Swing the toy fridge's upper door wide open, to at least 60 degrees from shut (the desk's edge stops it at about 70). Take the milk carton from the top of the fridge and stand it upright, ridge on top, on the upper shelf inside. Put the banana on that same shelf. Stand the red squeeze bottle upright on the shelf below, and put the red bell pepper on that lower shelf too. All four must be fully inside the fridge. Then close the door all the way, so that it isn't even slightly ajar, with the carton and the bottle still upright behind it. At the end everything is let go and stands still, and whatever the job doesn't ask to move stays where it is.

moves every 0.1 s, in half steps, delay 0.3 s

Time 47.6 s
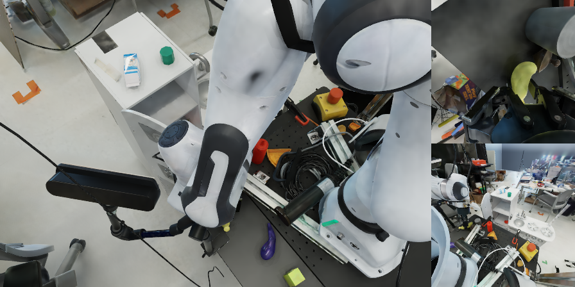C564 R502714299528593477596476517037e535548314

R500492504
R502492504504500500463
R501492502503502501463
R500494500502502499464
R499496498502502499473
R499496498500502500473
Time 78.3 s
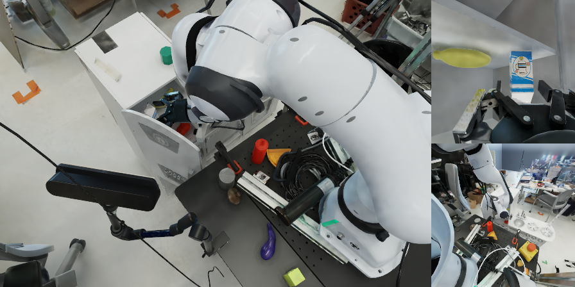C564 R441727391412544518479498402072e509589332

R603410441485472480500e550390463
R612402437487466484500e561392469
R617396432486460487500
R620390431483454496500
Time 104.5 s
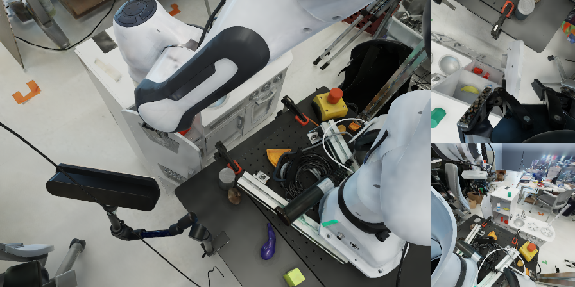C564 R469674347501600500461500408056e554539308

R506556545498478501470
R516532582499460503471
R521516615497448503487
R515510642498438505500
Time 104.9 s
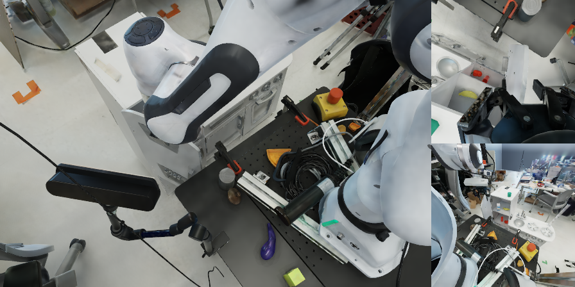C564 R471684348502600501465501406039e551540310

R504512651497434503500
R484516650496432502500
R466522645496432500500
R449526631496438500500
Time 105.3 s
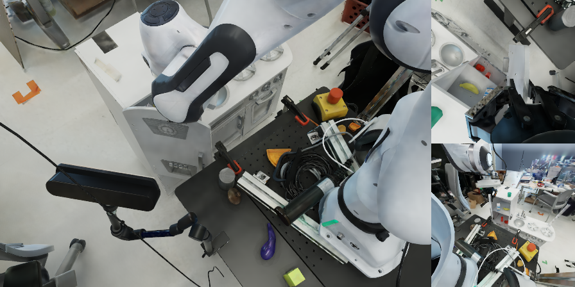C564 R476683365501600502495502400026e549542315

R439528616496442500500e439558581
R435530591494452501500e447556575
R438530574494460501500
R451528558496470500500
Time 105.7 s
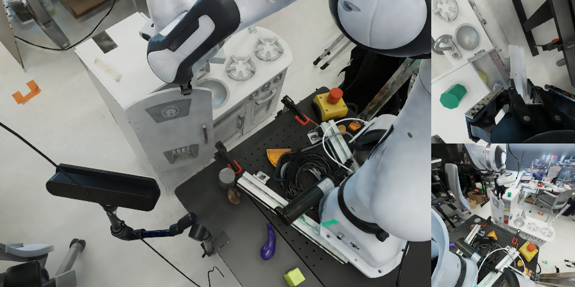C564 R474682385501600503527502404026e545545322

R461526545496476500500
R468524531496484500500
R475522522496488500500
R479522518496492500500
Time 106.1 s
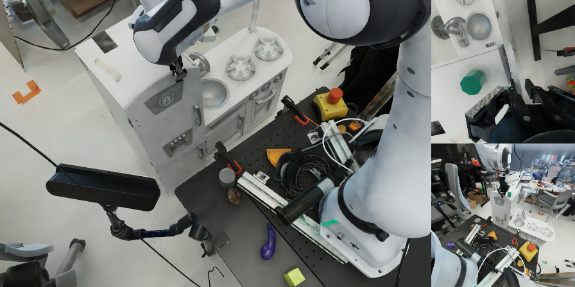C564 R468683394500600501543501410026e541550328

R483522516498494501500
R485522515
R487522514
R494520507496496502524
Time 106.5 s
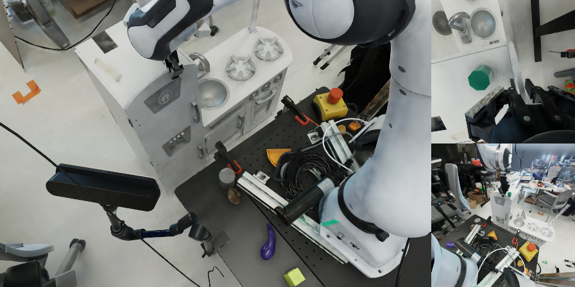C564 R465683396500600501546501411026e539552330

R501518497496496502524
R503512497496496500523
R503504497496496500510
R503482497
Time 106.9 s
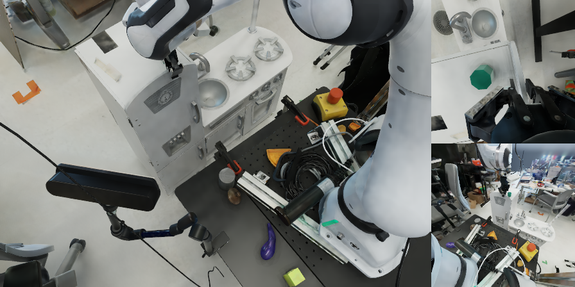C564 R465683396500600501546501411040e539552330

R501462497
R500434500
R500414500
R503402497498498501538
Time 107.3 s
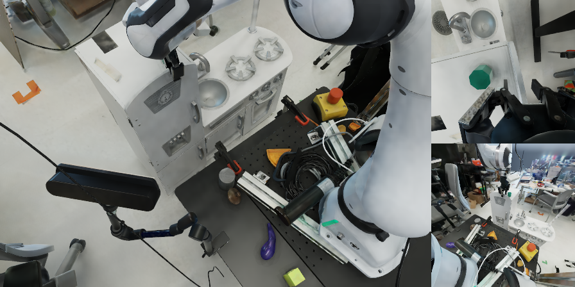C564 R466681396501600501546500411050e540551329

R506398493498498501538
R517408480498498501537
R526420469498498501524
R529444466498498501510
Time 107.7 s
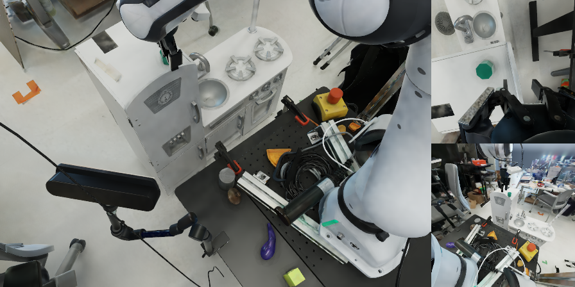C564 R466667395501600501546500411064e546546325

R528464464
R521486473
R512502482
R503510492
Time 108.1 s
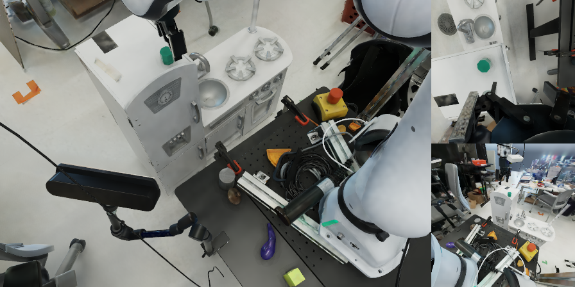C564 R469654392500600500547500412087e552542320

R498514496
R497512497
R496512500
R496510500
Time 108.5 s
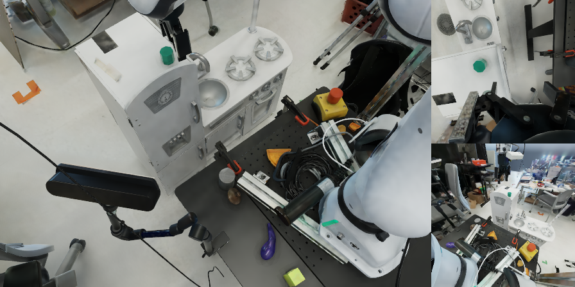C564 R471653390500600500547500412087e555540318

R495508504
R496508506
R497506508
R496506506
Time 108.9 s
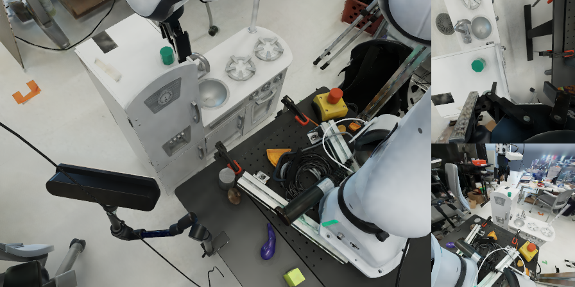C564 R471653388501600500548499412087e555540318

R493504505
R493502503
R494500502
R496498502
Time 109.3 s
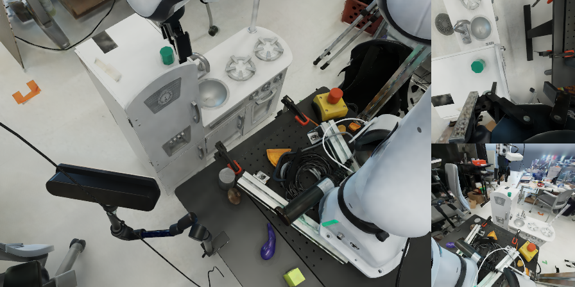C564 R471654389501600499547499412087e555540318

R497498503
R498498501
R498498501
hold
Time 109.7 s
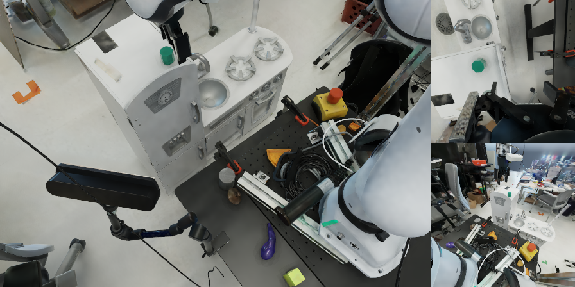C564 R471654389500600500547500412087e555540318

hold
hold
hold
hold
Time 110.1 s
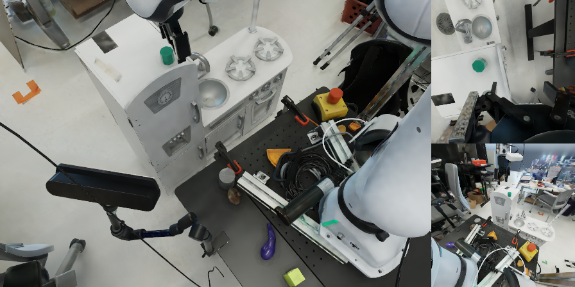C564 R471654389500600500547500412087e555540318

hold
hold
hold
hold
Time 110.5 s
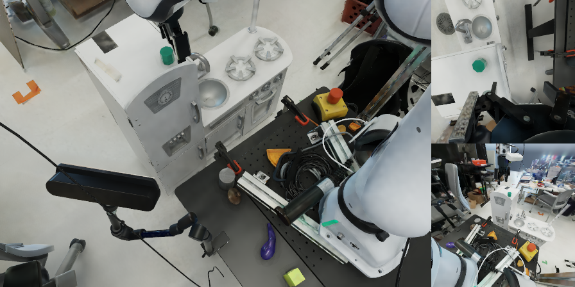C564 R471654389500600500547500412087e555540318

hold
hold
hold
hold
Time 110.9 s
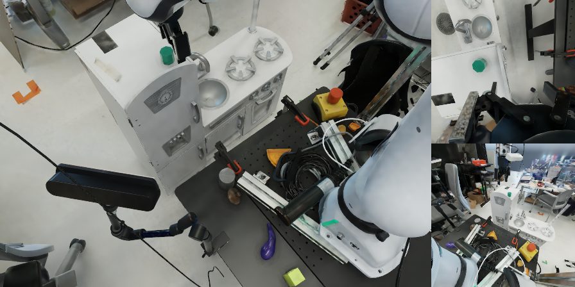C564 R471654389500600500547500412087e555540318

done
